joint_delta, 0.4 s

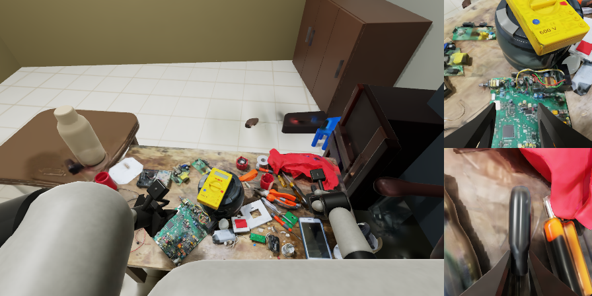R joints 14 9 3 -93 -12 44 -3, 495 -294 19, 53 -21 -82, 1 -97 25, 16. L joints 10 82 -32 -119 33 -6 -7, 396 221 146, 58 -53 -62, -71 -70 -7, 39. Torso joints 520. Base. Camera 66 59 746, 69 1 -72, 0 -100 -1

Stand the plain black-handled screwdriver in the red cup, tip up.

R527538455332493612500484 L500500500500500500500501 B500500500
